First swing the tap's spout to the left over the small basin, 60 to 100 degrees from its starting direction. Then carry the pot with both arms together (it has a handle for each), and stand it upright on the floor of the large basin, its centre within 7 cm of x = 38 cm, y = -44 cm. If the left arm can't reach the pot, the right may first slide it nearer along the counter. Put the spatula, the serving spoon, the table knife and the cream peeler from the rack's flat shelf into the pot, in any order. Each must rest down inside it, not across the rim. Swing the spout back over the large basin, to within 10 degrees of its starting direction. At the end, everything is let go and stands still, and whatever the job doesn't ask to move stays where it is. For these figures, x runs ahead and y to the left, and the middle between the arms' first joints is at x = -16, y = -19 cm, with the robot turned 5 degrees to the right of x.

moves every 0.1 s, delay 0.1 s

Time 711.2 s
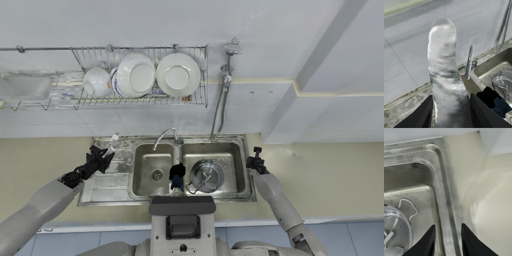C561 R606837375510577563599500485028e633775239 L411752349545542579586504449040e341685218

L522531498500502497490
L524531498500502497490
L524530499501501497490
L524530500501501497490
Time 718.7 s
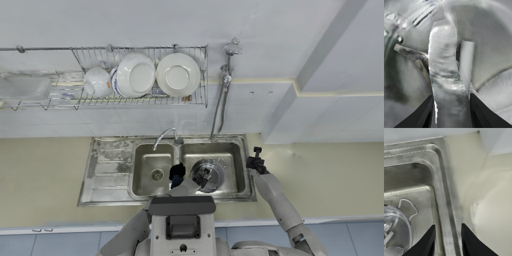C561 R606837375510577563599500485028e633775239 L532920363533587537576499435039e464797283

L508495505501500499512
L503497503
hold
L499499502
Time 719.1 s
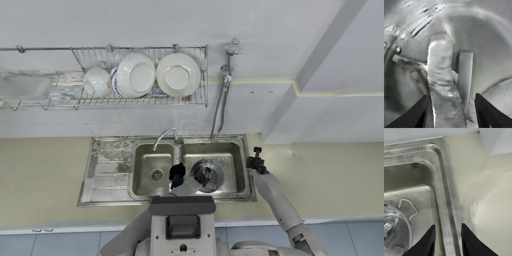C561 R606837375510577563599500485028e633775239 L535918366534586538576499435050e468796283

hold
L498477501
L498453501501500499500
L497435501502501497500e415515494
L491426500503501497500e416512492
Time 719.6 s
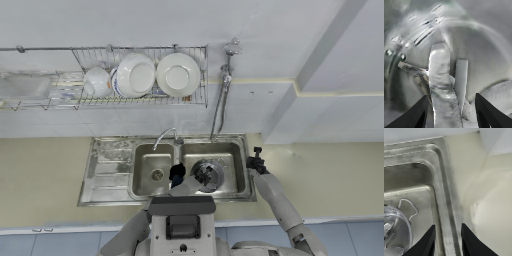C561 R606837375510577563599500485028e633775239 L537911367534585539576500435050e460798283

L489418498504502496500e420509490
L490412498506503494500e425505489
L489409499507504493500e431502489
L487410499507504493500e438499489
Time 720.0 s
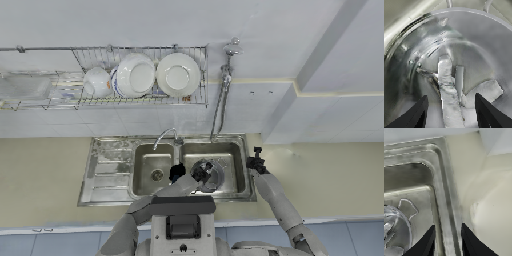C561 R606837375510577563599500485028e633775239 L536886367540581542574499433050e437800280

L478418499507503493500e440496489
L472427498507503494500e443494490
L461443497505501496506e446492488
L455455496503498498506
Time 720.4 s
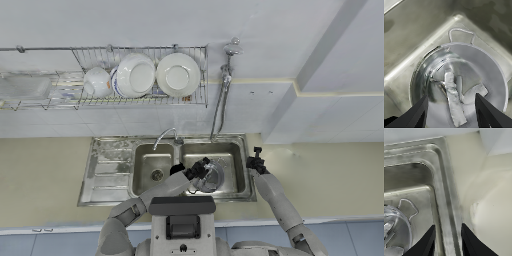C561 R606837375510577563599500485028e633775239 L528856367549573548571499430053e417798275

L452466494501497498500
L451471492501497498500
L455478492
L461483494501498500500
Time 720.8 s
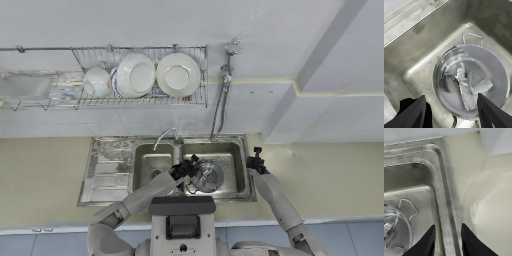C561 R606837375510577563599500485028e633775239 L512844366548571552574498433055e402795270

L467486495501498499500
L468485495500498499500
L468485496500498499500
L467485498501498499500
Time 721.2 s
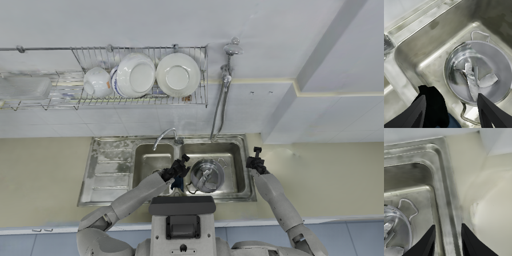C561 R606837375510577563599500485028e633775239 L497837364547569554576498436055e389790265

L466486501501498499500
L466486501501498499500e471481493
L467487502501498499500e473481494
L465486506501498499505
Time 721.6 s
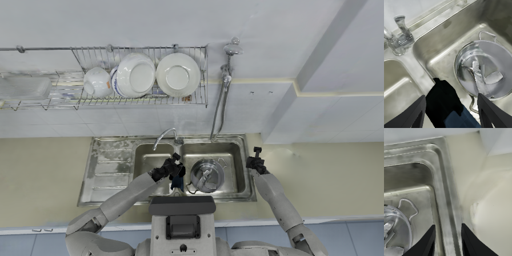C561 R606837375510577563599500485028e633775239 L486832364547568556578498438055e380785261

L465485510502498499505
L467486510
L468490509501499499500
L468490512501498499500
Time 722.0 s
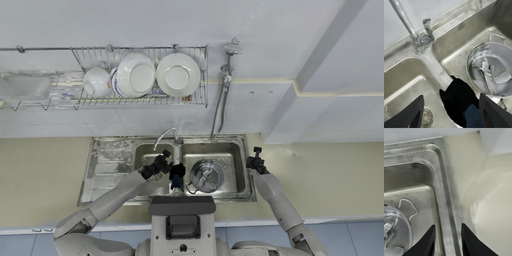C561 R606837375510577563599500485028e633775239 L473826368547566559579498439059e372778259

L468489514
L468490515501498499500
L469491516
L469492517501498500500
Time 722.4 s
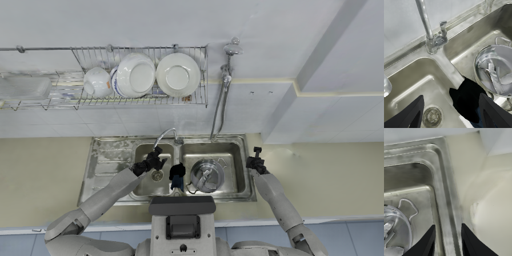C561 R606837375510577563599500485028e633775239 L462822372547564560580497440059e366773258

L479495511e495496496
L485493510501499500500e498498497
L486495508501499499500
L488501503
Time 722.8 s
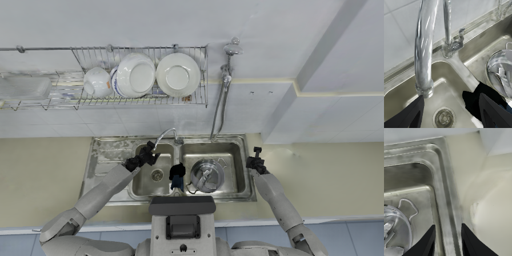C561 R606837375510577563599500485028e633775239 L453817378546562563582498442059e363770257

L487501504
L488499506501499500500
L491496506
L493497504
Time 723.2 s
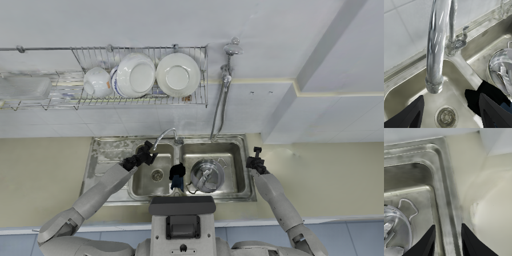C561 R606837375510577563599500485028e633775239 L449818379546562563582498443059e362768257

L493498504
L492498505
L493497505500499500500
L495497503
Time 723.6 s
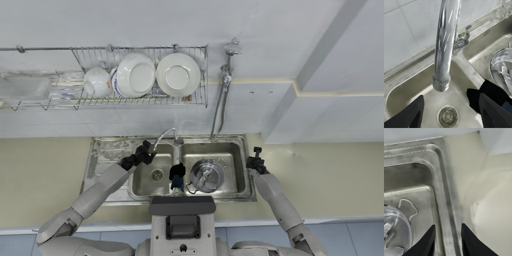C561 R606837375510577563599500485028e633775239 L446818380546563563582497443059e362768257

L498498502
hold
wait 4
L505507509
L511515517
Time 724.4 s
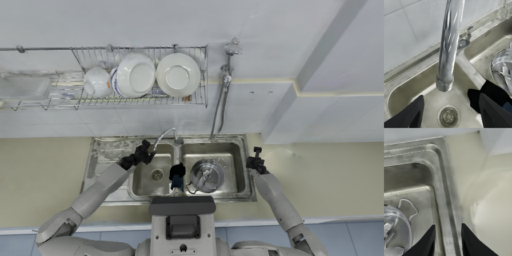C561 R606837375510577563599500485028e633775239 L445818381546563563582497443059e363769258

L517519521
L524520518
L526513507501497499484
L527506497502494500484
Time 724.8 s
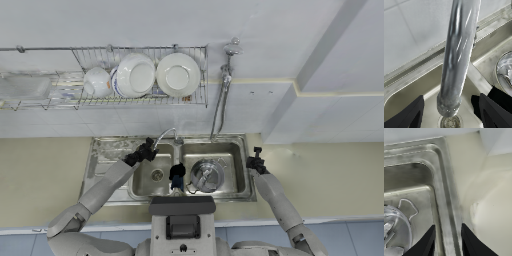C561 R606837375510577563599500485028e633775239 L450825388544563564583498445055e369774262

L534503483502493500485
L539505475501493499495
L535505477499496498500
L539504479499496497500e525525488
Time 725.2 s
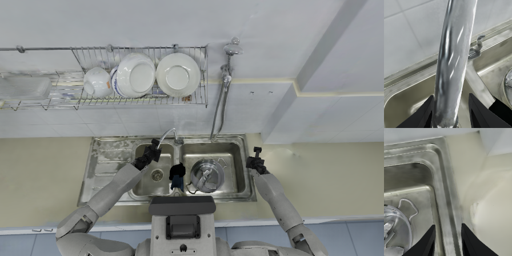C561 R606837375510577563599500485028e633775239 L458825387533560572590503456037e375781261

L537502483501493499500e532529488
L537503483501494499500
L546504482499496498500
L544502488500493499500
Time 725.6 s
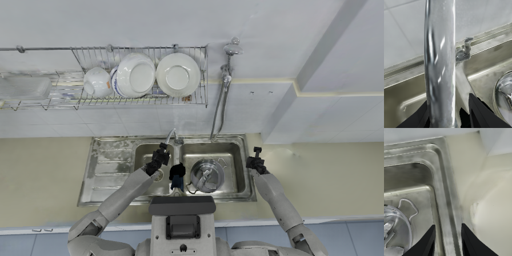C561 R606837375510577563599500485028e633775239 L469826382525559576594504465037e385790258

L539500491501495499500
L544501492501496497500
L541501497501493499500
L536500499501493499500
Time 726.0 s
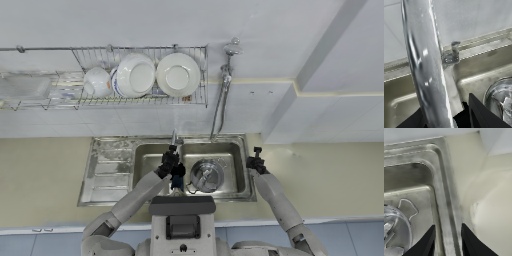C561 R606837375510577563599500485028e633775239 L481825381516558580597506476037e399798258

L543500500501495498500e552520497
L541500504502493499500e559520496
L537501504501493499500e556517495
L542500507501493499500e561514499
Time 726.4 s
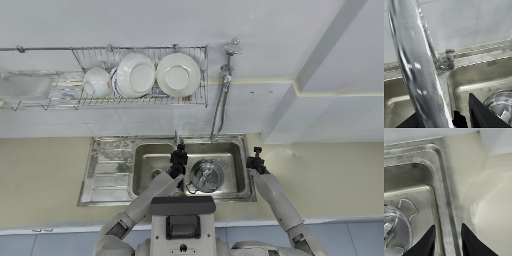C561 R606837375510577563599500485028e633775239 L494825384506555583599508488037e419805259

L543500511501492499500
L535500509501494499500
L534500511501494499500e556504498
L531498516501493500500e562502498
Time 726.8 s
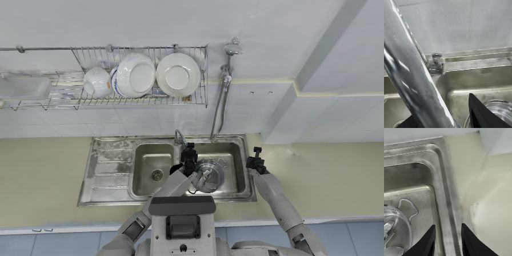C561 R606837375510577563599500485028e633775239 L504827387497555584600509497037e436808260

L525497512501494499520e548501498
L522500502500498498520e529500498
L513499498500501498511
L504499498
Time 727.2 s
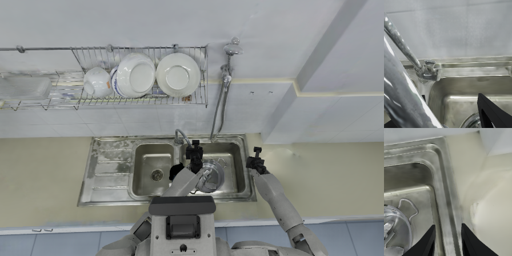C561 R606837375510577563599500485028e633775239 L510827392492554584600509504056e449808260

L503498499
L503498499
L502488484499504499500
L501479469498508499500
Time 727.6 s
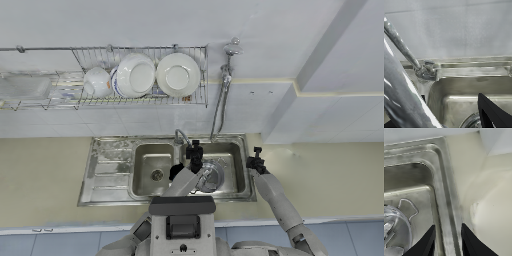C561 R606837375510577563599500485028e633775239 L510826391493554584600509503056e448808259

L496472460499512498500e479507466
L488478459497514499500e472506465
L477480459496513499500
L474478462496514500500
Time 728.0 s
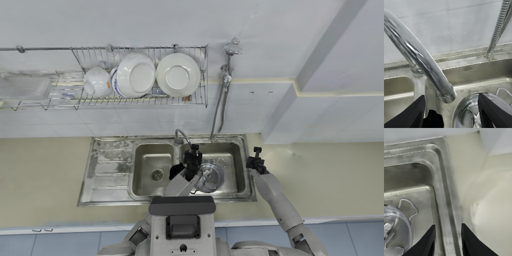C561 R606837375510577563599500485028e633775239 L510814376511556582599505484056e441810249

L479487480498508501500
L488496495
L499503500
L503503498
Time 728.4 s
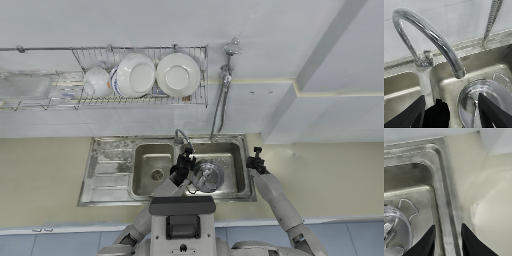C561 R606837375510577563599500485028e633775239 L503809369518558579597505475056e429810245

L501502499
hold
hold
hold
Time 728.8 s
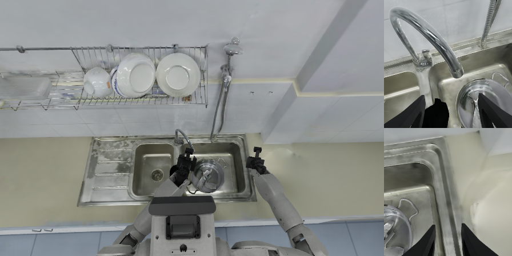C561 R606837375510577563599500485028e633775239 L504809369518558579597504474056e429810245

hold
hold
hold
hold
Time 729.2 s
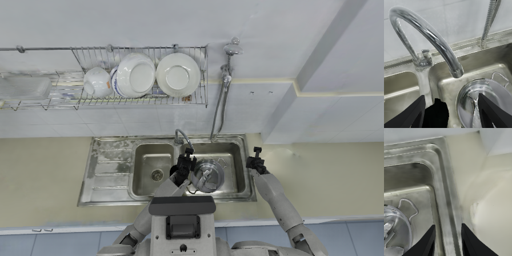C561 R606837375510577563599500485028e633775239 L504810369518558579597504474056e429810245

hold
hold
hold
hold
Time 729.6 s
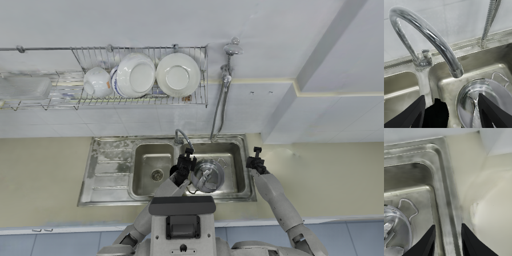C561 R606837375510577563599500485028e633775239 L504810369518558579597504474056e429810245

hold
hold
hold
hold
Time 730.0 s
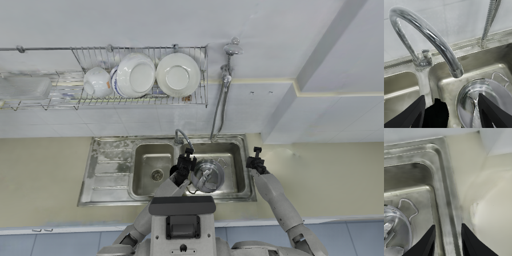C561 R606837375510577563599500485028e633775239 L504810369518558579597504474056e429810245

done
